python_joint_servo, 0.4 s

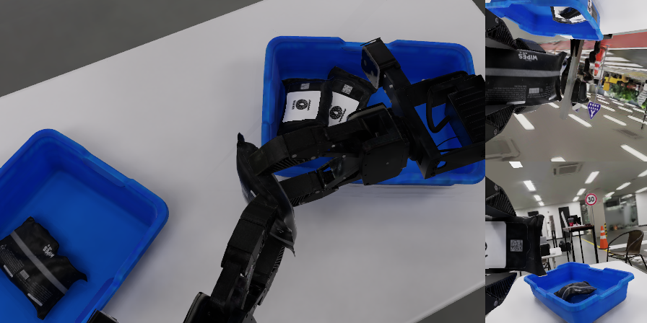R joints -29 -38 29 -70 -126 70 4, 432 -55 231, 15 98 -14, -15 -12 -98, 68. L joints 13 18 -22 -113 110 25 2, 390 -52 238, 66 -75 -1, 15 12 98, 67. Camera 214 66 810, 39 -18 -90, -42 -91 0
right.servo_j([-0.498, -0.657, 0.502, -1.230, -2.194, 1.216, 0.077])
right.gripper.move(0.068)
left.servo_j([0.232, 0.313, -0.377, -1.967, 1.922, 0.436, 0.035])
left.gripper.move(0.067)

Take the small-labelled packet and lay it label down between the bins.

right.servo_j([-0.496, -0.655, 0.503, -1.232, -2.193, 1.218, 0.079])
right.gripper.move(0.034)
left.servo_j([0.233, 0.310, -0.378, -1.967, 1.918, 0.433, 0.034])
left.gripper.move(0.026)
